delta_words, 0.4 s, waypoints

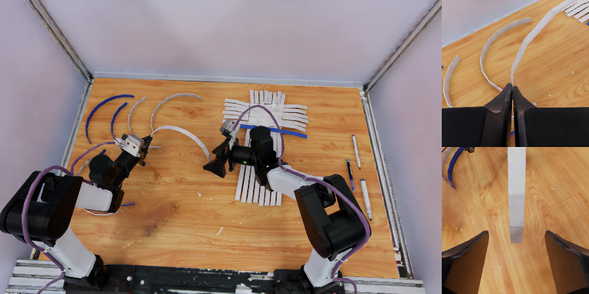R -33 773 309, -92 27 27, 35 34 87, 69. L -242 769 379, 49 6 87, 85 21 -49, 1. Camera 855, 0 91 41, 100 0 0

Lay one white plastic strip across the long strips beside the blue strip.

R up 2 near 1 tipaway 0 open 1 L down 2 tipaway 0 close 1
